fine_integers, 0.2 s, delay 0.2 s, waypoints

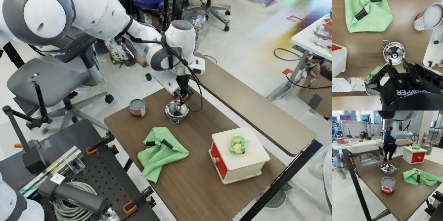R 670 132 92, 4 3 -100, -6 100 3, 40. Camera 224 -409 806, 38 54 -75, 82 -57 0
66951,13182,9201,-962,31026,415,3987

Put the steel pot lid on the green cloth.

66612,13278,8525,-810,31431,-123,3984
